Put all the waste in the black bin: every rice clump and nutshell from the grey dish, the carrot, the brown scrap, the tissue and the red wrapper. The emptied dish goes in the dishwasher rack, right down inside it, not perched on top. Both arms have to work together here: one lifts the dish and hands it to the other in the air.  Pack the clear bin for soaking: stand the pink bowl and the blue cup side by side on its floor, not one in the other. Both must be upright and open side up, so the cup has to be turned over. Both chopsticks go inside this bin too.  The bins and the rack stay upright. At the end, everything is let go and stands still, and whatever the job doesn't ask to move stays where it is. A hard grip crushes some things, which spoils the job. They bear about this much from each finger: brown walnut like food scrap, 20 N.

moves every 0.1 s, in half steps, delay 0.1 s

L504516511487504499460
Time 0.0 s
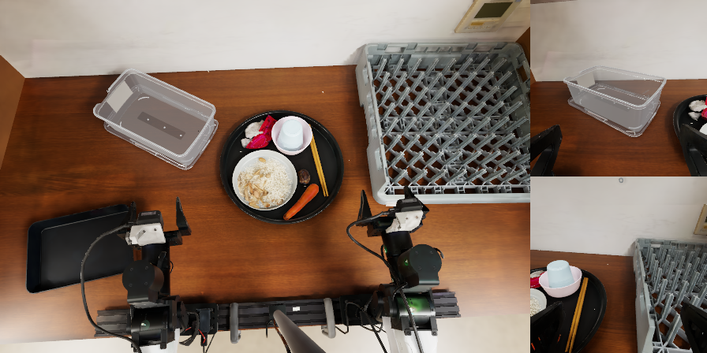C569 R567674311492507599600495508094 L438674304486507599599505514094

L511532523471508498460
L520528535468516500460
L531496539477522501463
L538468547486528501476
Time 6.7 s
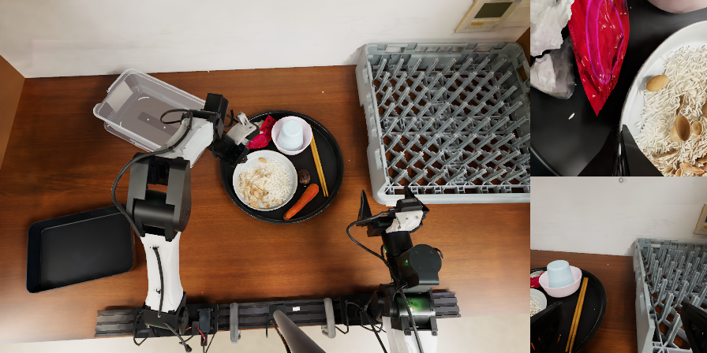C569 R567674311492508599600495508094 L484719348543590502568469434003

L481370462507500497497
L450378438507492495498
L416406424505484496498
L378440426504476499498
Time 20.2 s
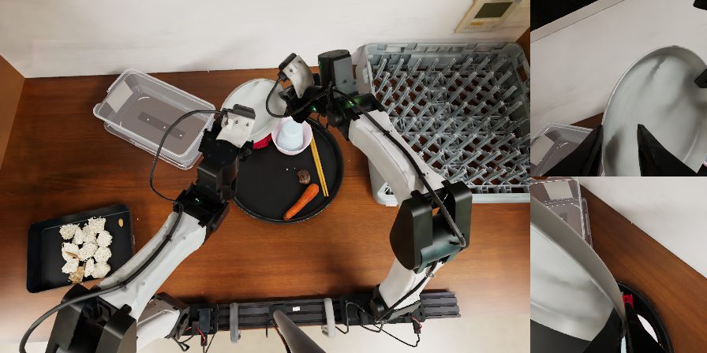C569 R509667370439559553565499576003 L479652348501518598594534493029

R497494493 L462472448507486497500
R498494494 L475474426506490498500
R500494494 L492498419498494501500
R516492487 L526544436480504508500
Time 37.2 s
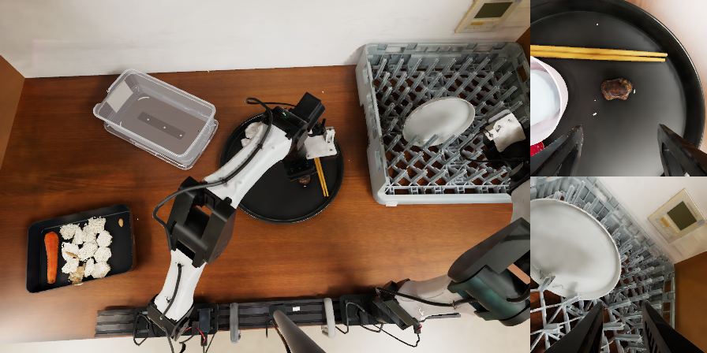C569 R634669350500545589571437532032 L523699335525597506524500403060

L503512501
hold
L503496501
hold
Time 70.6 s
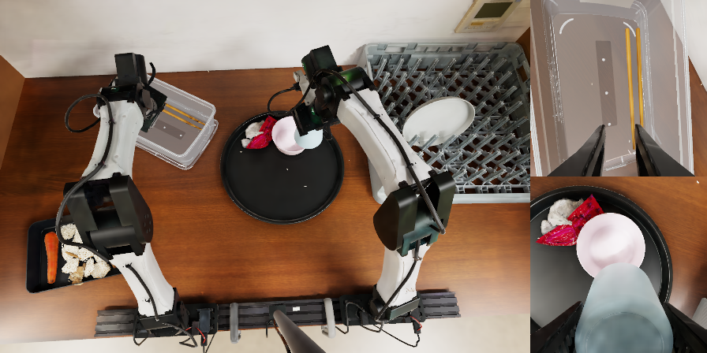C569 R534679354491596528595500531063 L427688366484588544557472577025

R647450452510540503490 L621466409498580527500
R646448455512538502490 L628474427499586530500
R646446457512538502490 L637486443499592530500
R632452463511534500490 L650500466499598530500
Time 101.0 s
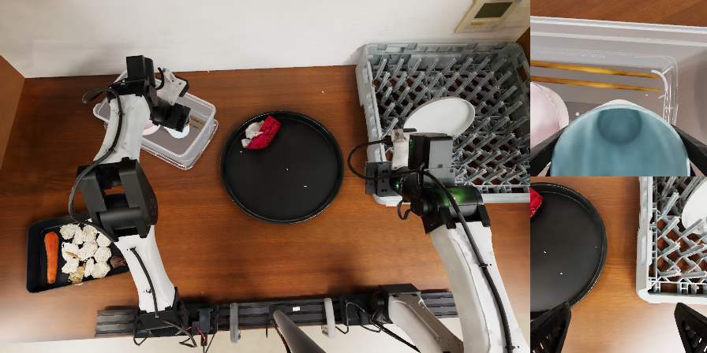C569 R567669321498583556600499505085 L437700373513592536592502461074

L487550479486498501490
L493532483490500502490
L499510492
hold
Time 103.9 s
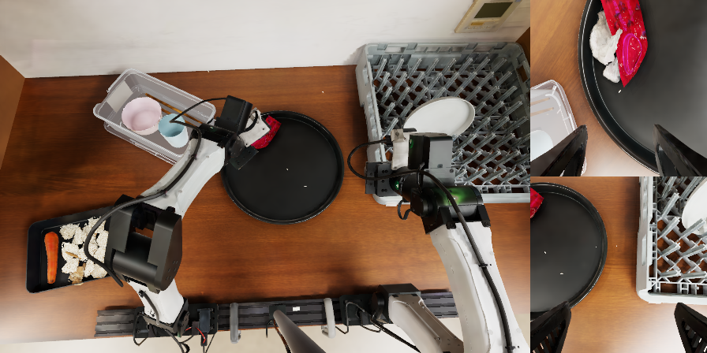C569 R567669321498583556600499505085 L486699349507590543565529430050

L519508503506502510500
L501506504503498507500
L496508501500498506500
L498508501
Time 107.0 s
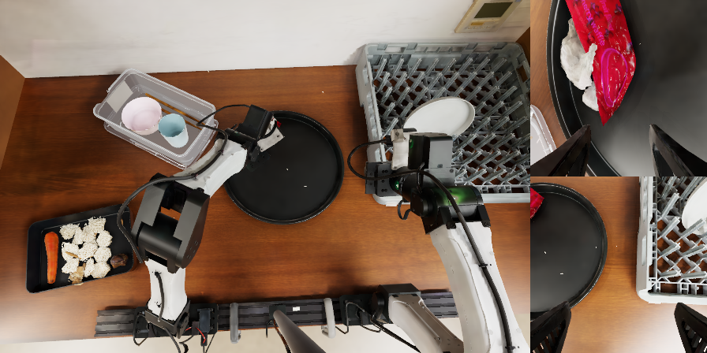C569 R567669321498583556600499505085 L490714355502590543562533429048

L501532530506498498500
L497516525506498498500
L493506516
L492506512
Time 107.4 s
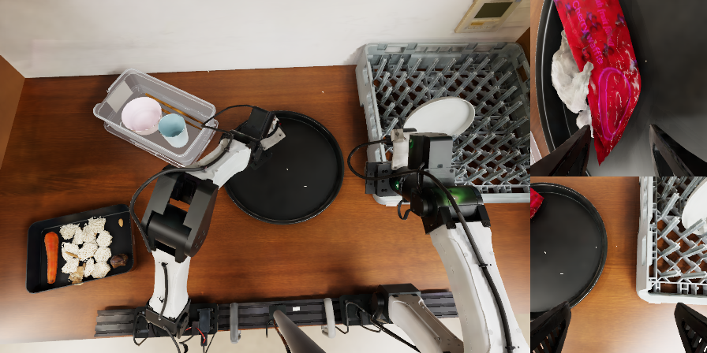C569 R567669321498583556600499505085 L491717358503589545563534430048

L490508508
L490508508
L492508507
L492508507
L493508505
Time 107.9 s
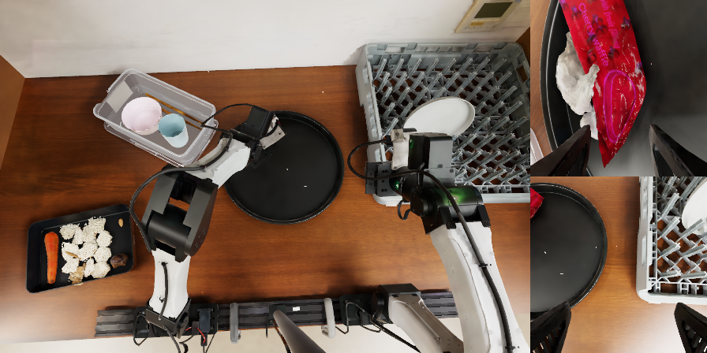C569 R567669321498583556600499505085 L491717359503589546564534431048

L494504502
hold
hold
hold
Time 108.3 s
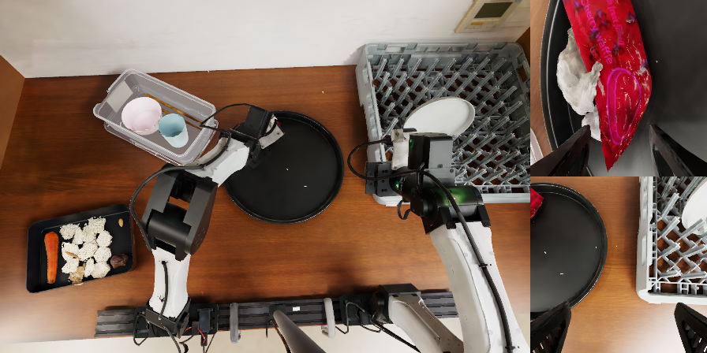C569 R567669321498583556600499505085 L490717359502589546564534431048

hold
L499502498500500500460
L499502498500500500460
L499502498500500500474
L499502496498500501478
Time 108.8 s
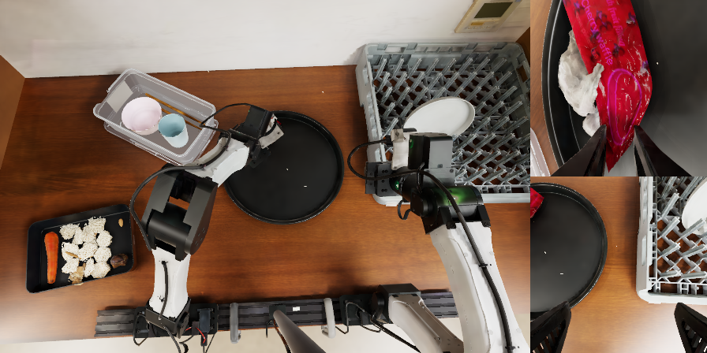C569 R567669321498583556600499505085 L490717360502589546564534431021

L499502496498500501480
L499502496498500501480
L499502496498500501480
L508496482
L516488470
L536440473507500495490
L555392480515500490490
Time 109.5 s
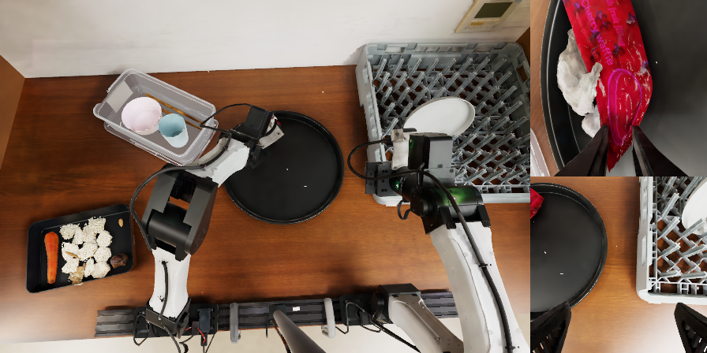C569 R567669321498583556600499505085 L491717358501589545563534430020

L525366455512500493490
L487356434505496496490
L436382409501494497490
L403420392497494499490
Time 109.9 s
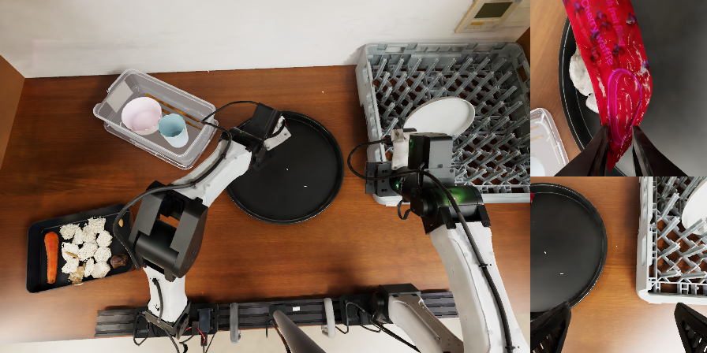C569 R567669321498583556600499505085 L491698348504589546562534430020

L380460386496494500490
L378476389
L384482393499500498490
L388482398503502497490
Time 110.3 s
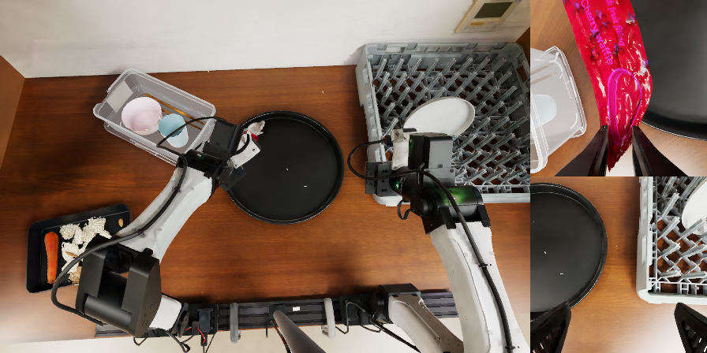C569 R567669321498583556600499505085 L469693331499590544567534433020

L390486402503500497490
L392492401501498497490
L392498403501494497490
L391502404499490498490
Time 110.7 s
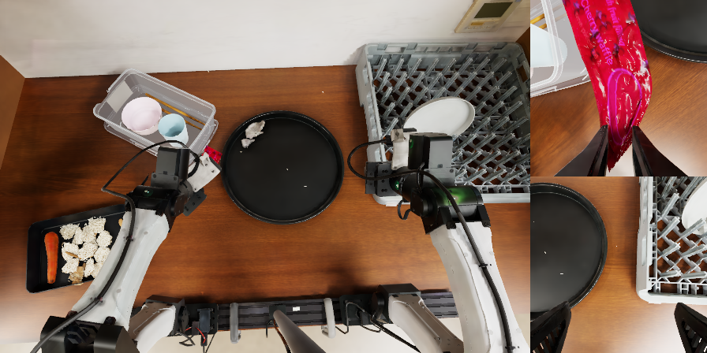C569 R567669321498583556600499505085 L446691315495589546572535440020

L391506405499486496490
L395510408499482496490
L402514410499478496490
L406516415498476494490
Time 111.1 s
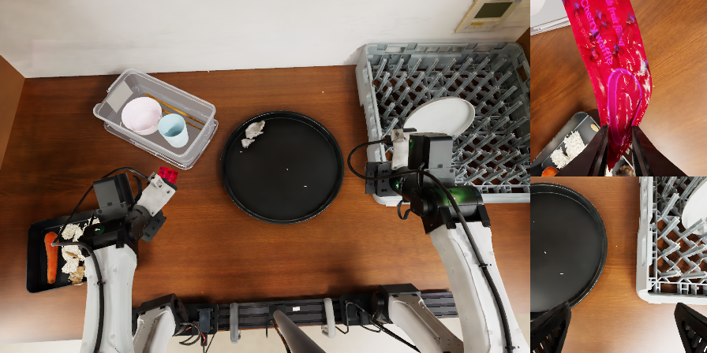C569 R567669321498583556600499505085 L423691300486590542583534455020

L408520416498472494490
L410524415499468492490
L418538414498466490490
L424552416499466487490
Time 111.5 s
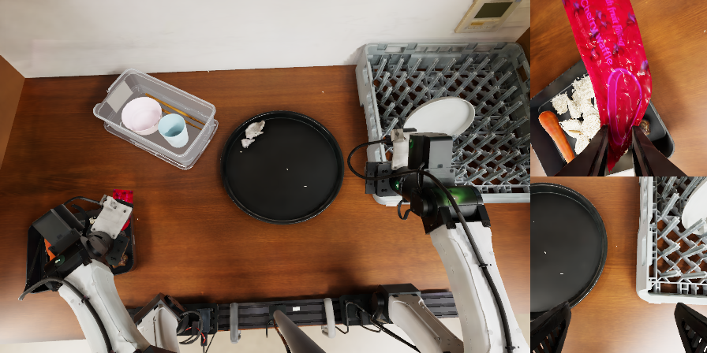C569 R567669321498583556600499505085 L403694284477591535592532478020

L445574427502474488490
L466586436502480488490
L492590464503492492490
L502586488505500496490
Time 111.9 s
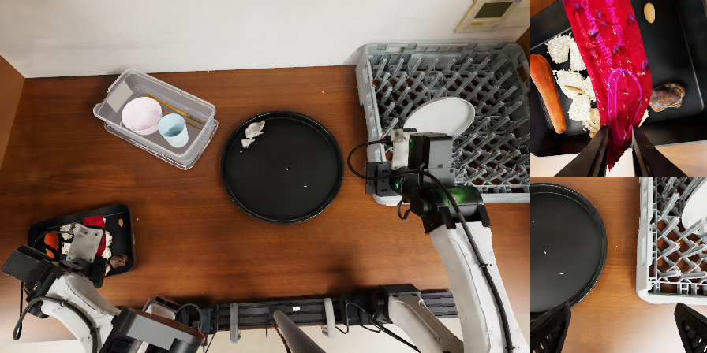C569 R567669321498583556600499505085 L392706272473592530595529495020

L501554508507504502490
L494526513509504507490
L498506512509504505490
L511508506506504500490
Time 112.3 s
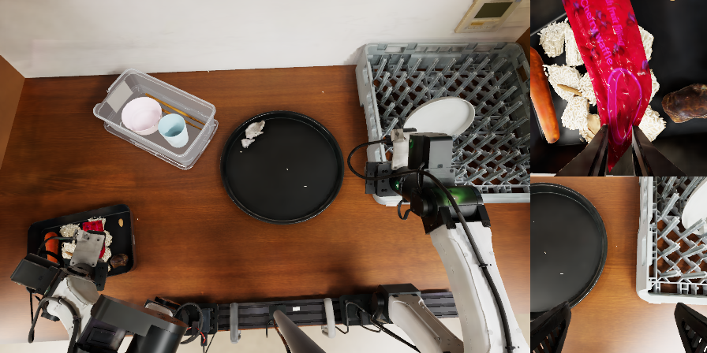C569 R567669321498583556600499505085 L388711273468589533594535496020

L517510504505504496490
L517510504505504496490
L515508505505502496490
L515508505505502496490
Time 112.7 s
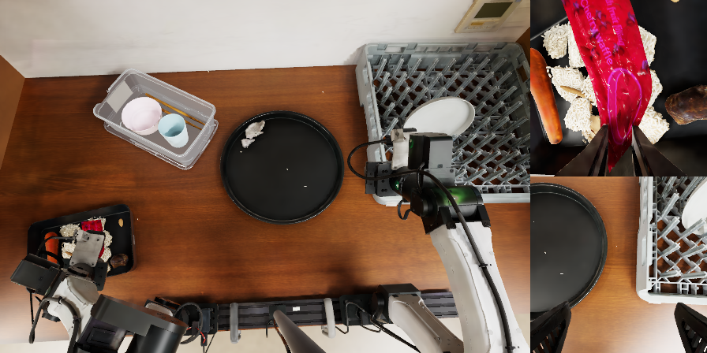C569 R567669321498583556600499505085 L389712273469589533594535495020

L512506504
L508502503
L503498503
hold
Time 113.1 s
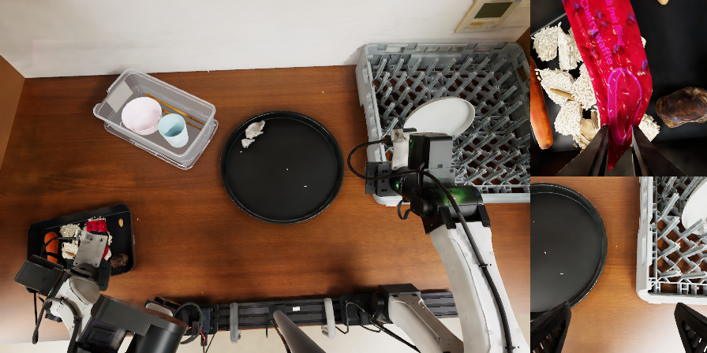C569 R567669321498583556600499505085 L391713273471589535594533495019

L498496501
hold
hold
hold
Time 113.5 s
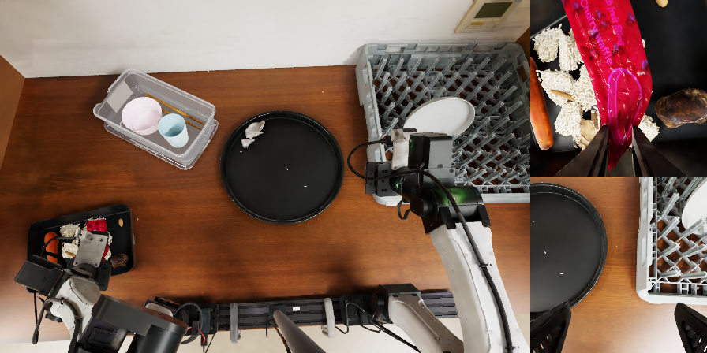C569 R567669321498583556600499505085 L391713274471589535594533495019

hold
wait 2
L500500500500500500514
L500500500500500500514
L500500500500500500511
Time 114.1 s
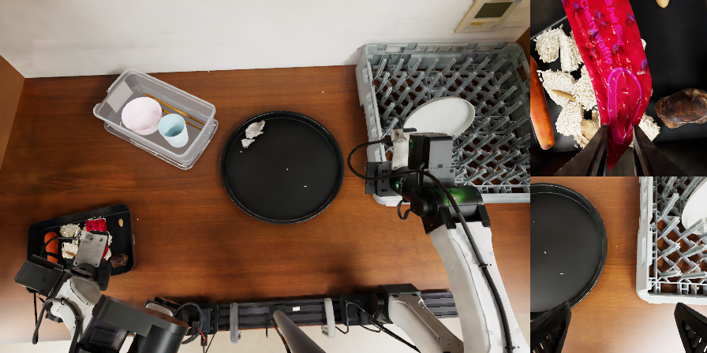C569 R567669321498583556600499505085 L391713274471589535594533495031

hold
hold
hold
L480458514504500509500
L461414526507500519500
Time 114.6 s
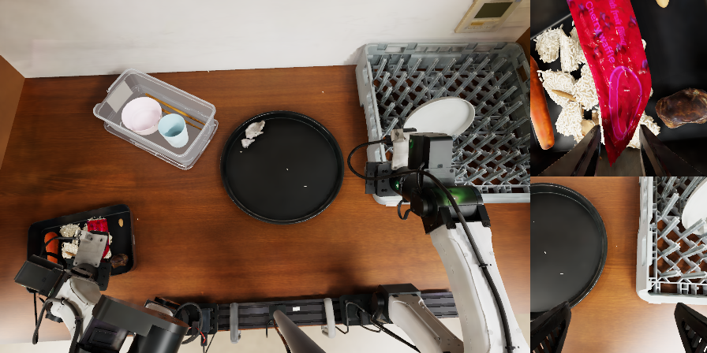C569 R567669321498583556600499505085 L391712274470589535594534495032

L473402524505500513500
L490410517502498506500
L521438522499504496500
L534450532499510496500
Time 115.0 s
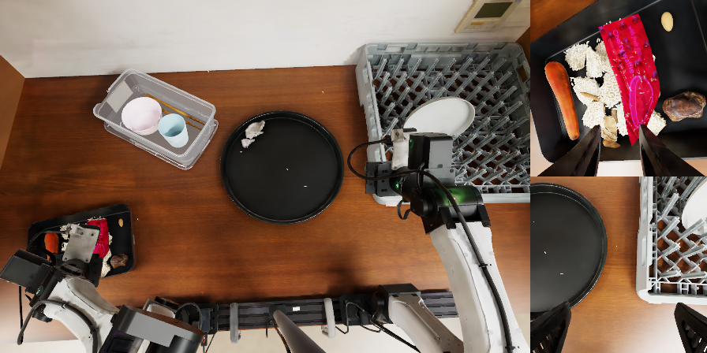C569 R567669321498583556600499505085 L391701276470588537594534494032

L559458556498524494500
L580464576496534491500
L598472595496542489500
L606474604496544489500
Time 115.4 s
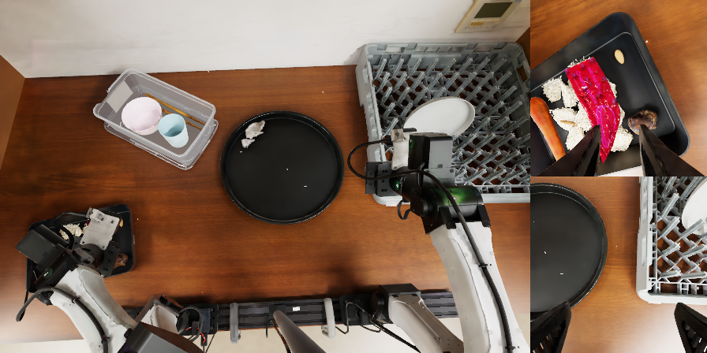C569 R567669321498583556600499505085 L407697287485591540592527472032

L611482611493542488500
L612488615489540487500
L615490622487534490500
L616490628486532493500
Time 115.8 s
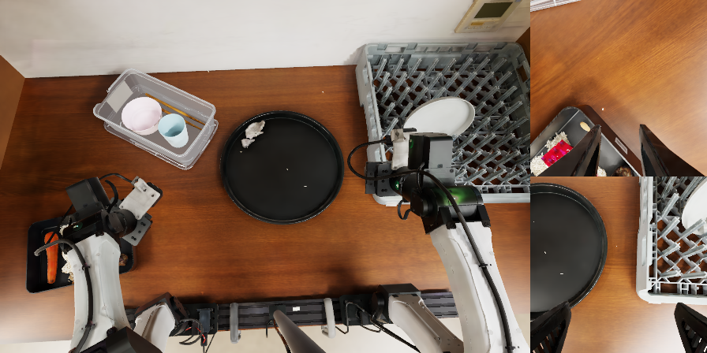C569 R567669321498583556600499505085 L428696306505593537580518443032

L616494635489524494500
L615498637490520496500
L615502637491514495500
L613504638492510497500
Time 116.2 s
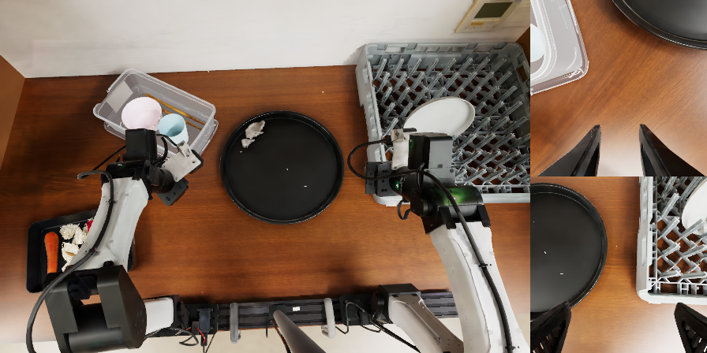C569 R567669321498583556600499505085 L450697329516594529568511428032

L606510632492504497513
L601514630493498498513
L592516618491492499506
L587516610492490501500
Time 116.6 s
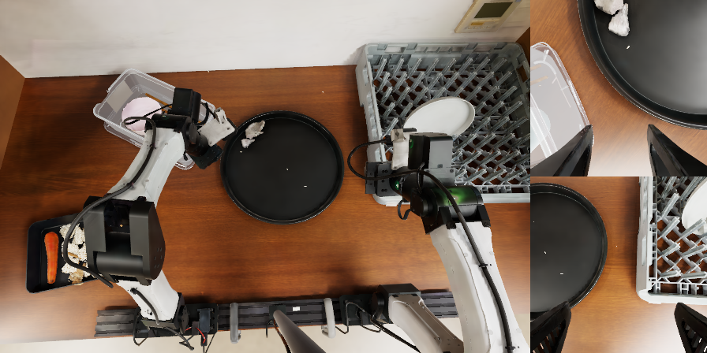C569 R567669321498583556600499505085 L468699350520595524565505424044

L574516589492488501500
L566516573491488504500
L545516538489488504500
L531516513490490506500
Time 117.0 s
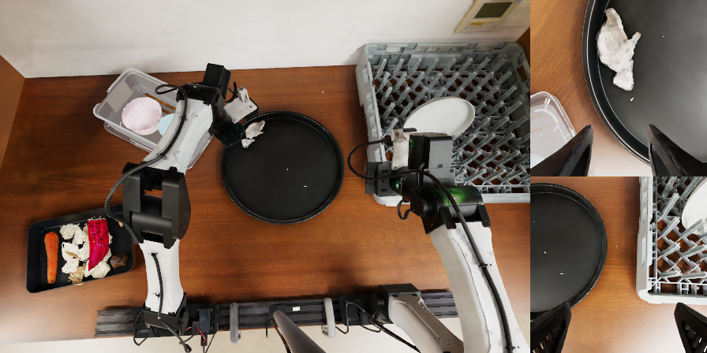C569 R567669321498583556600499505085 L479700362520596519567501426044

L515512500491492506500
L507510506496494506500
L503510507498496505500
L503512507498498505500
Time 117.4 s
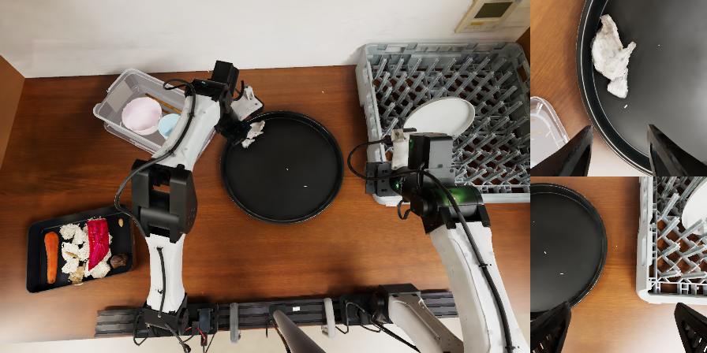C569 R567669321498583556600499505085 L481700360519597517569499428044

L505514507
L503514507
L503512503
L503504501
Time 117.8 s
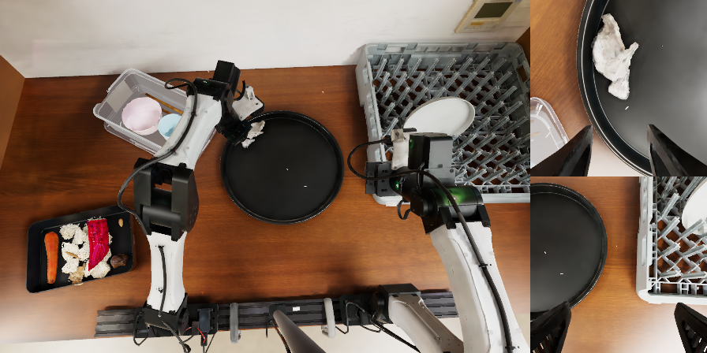C569 R567669321498583556600499505085 L481702361517597515570499428044

hold
hold
hold
hold
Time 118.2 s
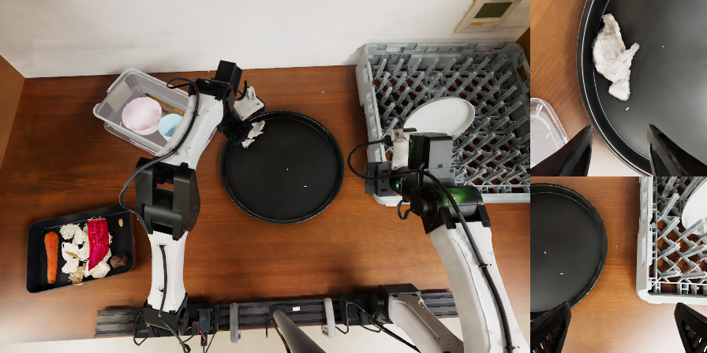C569 R567669321498583556600499505085 L481702361516597516570500428044

hold
L502540495494500500500
L504576490488500503500
L514602499492500501500
L520610503494502502500
L518588502496502501500
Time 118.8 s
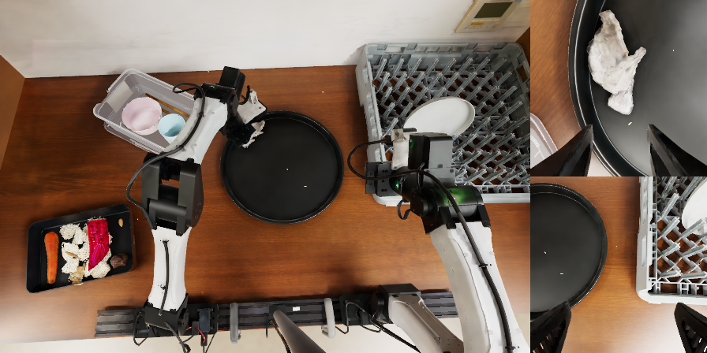C569 R567669321498583556600499505085 L483713364516597515570500428044

L513564499498500501500
L506540498
L500528496500500500500
L499524492
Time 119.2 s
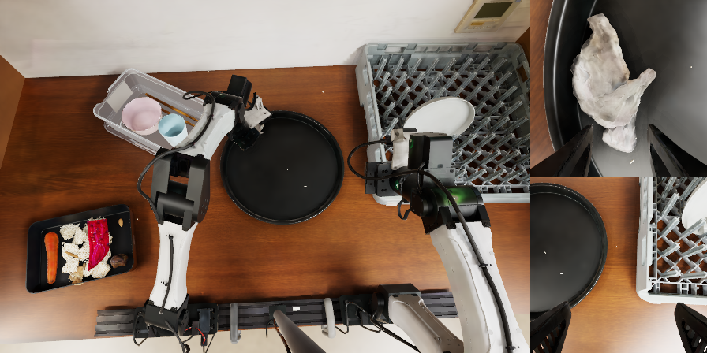C569 R567669321498583556600499505085 L486719366517597517569501428044

L497522488
L497520486
L496522484
L497520486
L496520484
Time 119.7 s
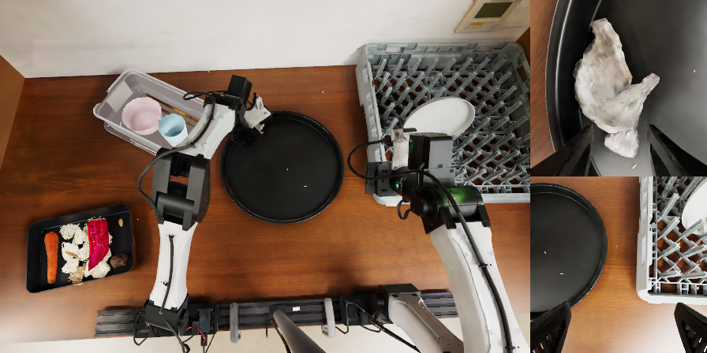C569 R567669321498583556600499505085 L486720366517597517569501428044

L497514488
L500508494
L500504496
L500504496
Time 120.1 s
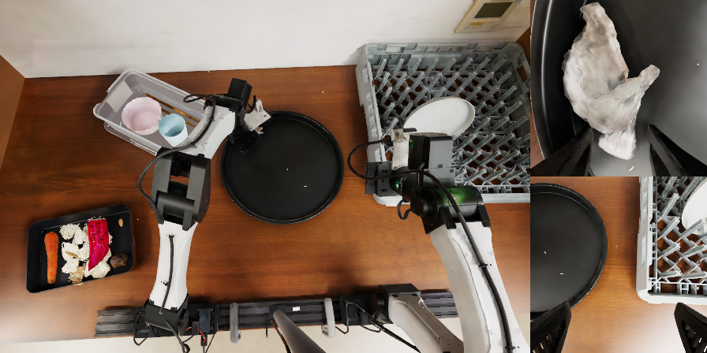C569 R567669321498583556600499505085 L485721365516597516569500428044

L500504496498500501460
L500504496498500501460
L502504493497500499478
L502504493497500499478
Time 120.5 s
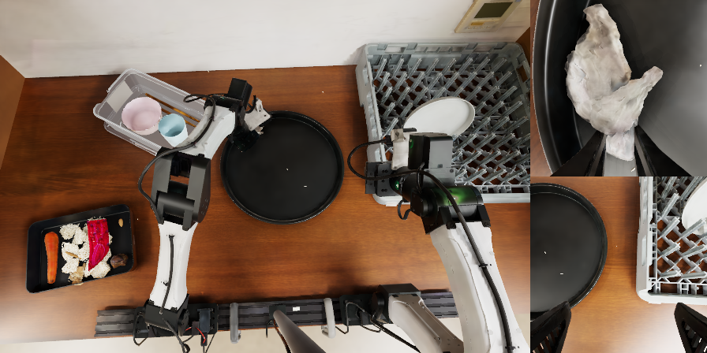C569 R567669321498583556600499505085 L485721365516597517569501428022

L502504493497500499478
L504464505503500497490
L507424517511500496490
L499378496511500496490
L490334476513500495490
L467320444513498495490
L444336414511496496490
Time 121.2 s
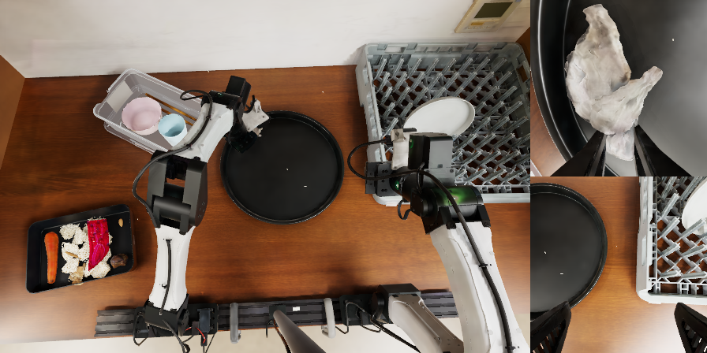C569 R567669321498583556600499505085 L483709358515598513569499428022

L423386388507494497490
L407426384505492496490
L399450387507490497490
L401452397514488497490
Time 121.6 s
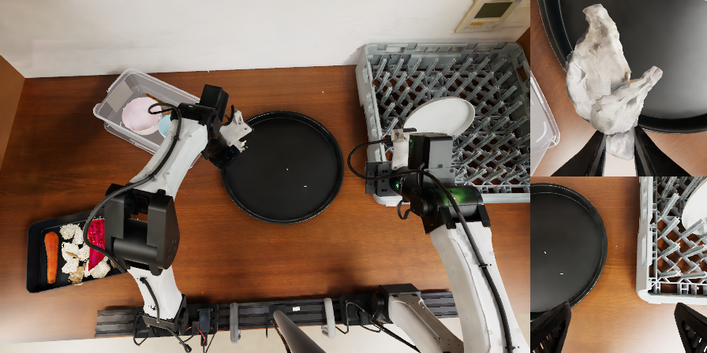C569 R567669321498583556600499505085 L469698335514599510573497432022

L399454402516482496490
L396456406518478497490
L390462412516472498490
L387468416514470499490
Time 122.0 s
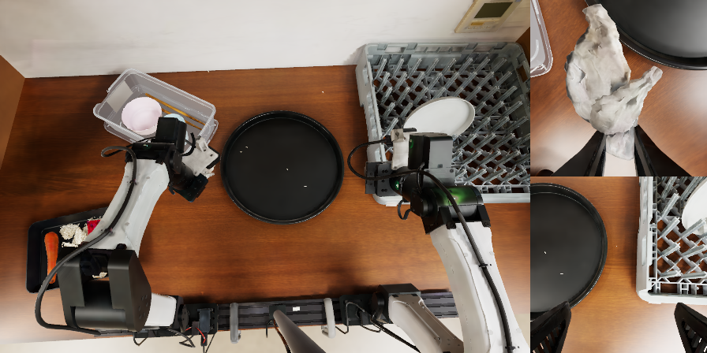C569 R567669321498583556600499505085 L451696315512598514583498444022

L378476421513464499490
L374482421508460499490
L369492421506454500490
L366498424504450499490
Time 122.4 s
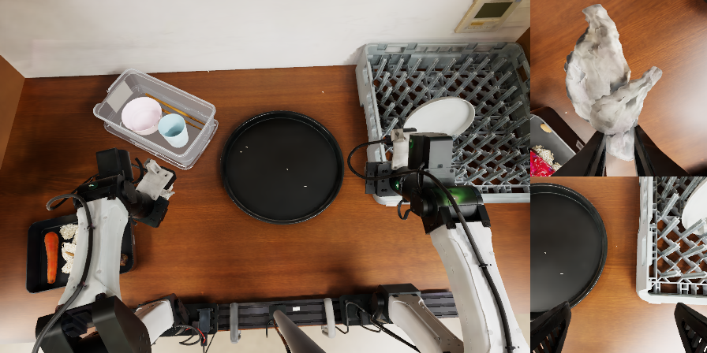C569 R567669321498583556600499505085 L428696301508598518595498469022

L381518423501452497490
L394534422500454496490
L425560435500466496490
L445576453503476497490
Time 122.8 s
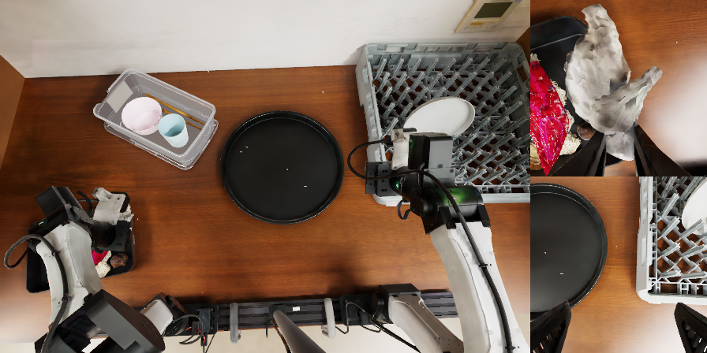C569 R567669321498583556600499505085 L409703286505599517600495501022

L471578477504490499490
L481574495505498502490
L477542513512502508490
L470516521513502512490
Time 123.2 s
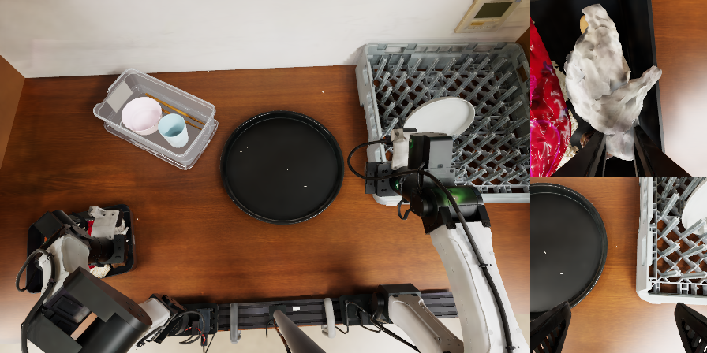C569 R567669321498583556600499505085 L406718284503598517600495506022

L473496519513500510490
L482492514509500505490
L490492506505500502490
L488490507505500502490
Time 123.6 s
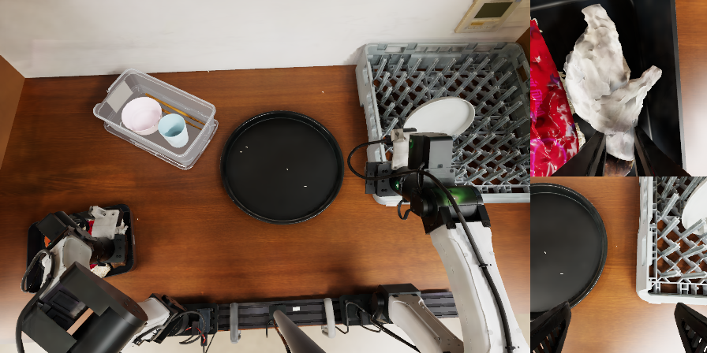C569 R567669321498583556600499505085 L404718285501598520600498505022

L488490507506500504490
L488490507506500504490
L488490509506500504490
L492490507
L492490507
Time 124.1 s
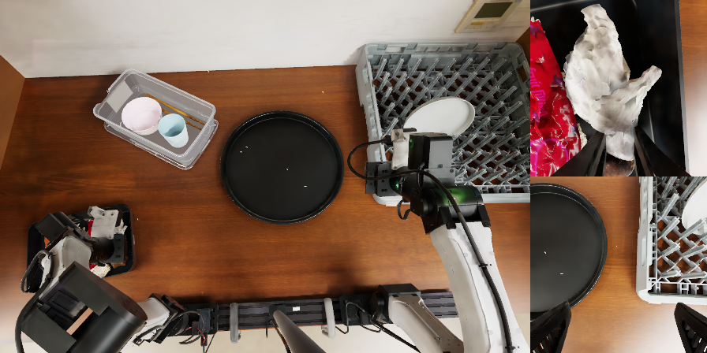C569 R567669321498583556600499505085 L404718285500598521600498506022

L491490506
L493490505
L493492505
L493492505
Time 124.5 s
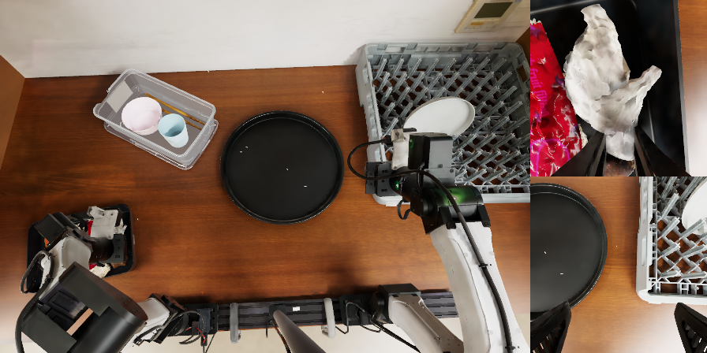C569 R567669321498583556600499505085 L403718285500598522600499506022

L495494504
L497496503
L497496503
L497496503
L496498501
L496498501
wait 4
L500500500499500498514
L500500500500500500514
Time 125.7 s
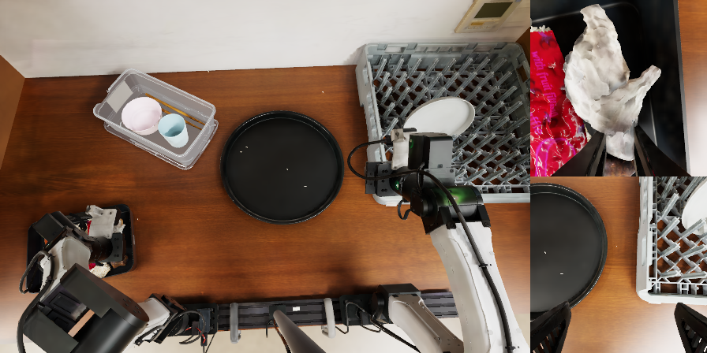C569 R567669321498583556600499505085 L403717286499597523600500506023

L502502499499500498511
L503502497
L503502497
L504502499
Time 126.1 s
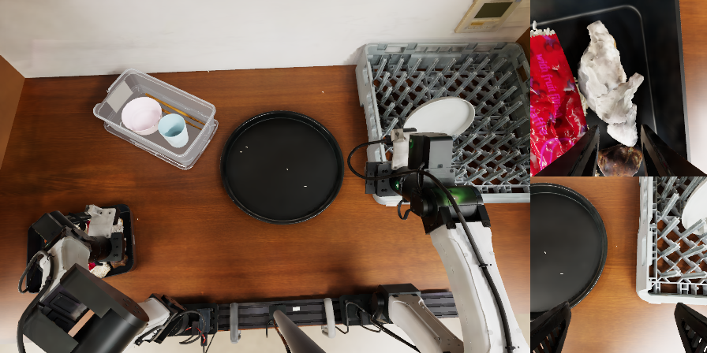C569 R567669321498583556600499505085 L402717286498597523600500506034

L487466511505502507500
L469430525512502515500
L467394526513500516500
L477376518511500513500
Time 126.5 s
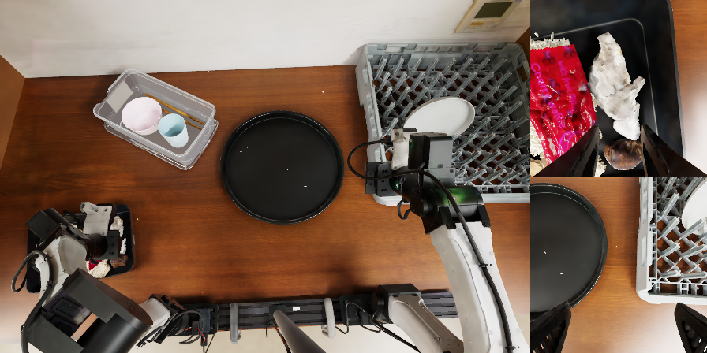C569 R567669321498583556600499505085 L399708289495596526600504505034

L487384499506482504500
L487396488503466501500
L476416477502438499500
L465430471502418499500
